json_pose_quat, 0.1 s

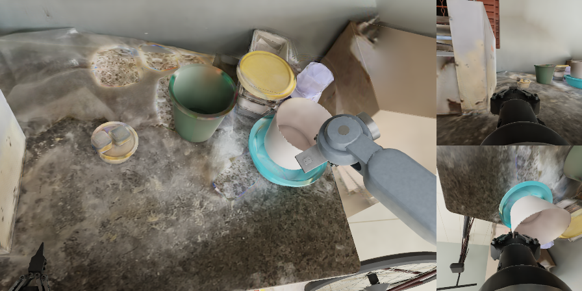R 497 -537 192, 35 -49 -80, 90 40 14, 6. L 317 165 119, 99 -10 -10, -10 -100 0, 0. Camera 144 0 857, 47 -29 -84, -14 -96 25
{"right": {"position": [0.497, -0.537, 0.192], "rotation": [0.296, 0.534, 0.784, -0.111], "gripper": 0.006}, "left": {"position": [0.317, 0.165, 0.119], "rotation": [0.034, 0.741, -0.035, 0.670], "gripper": 0.000}}

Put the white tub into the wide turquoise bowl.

{"right": {"position": [0.495, -0.540, 0.151], "rotation": [0.290, 0.536, 0.785, -0.111], "gripper": 0.000}}
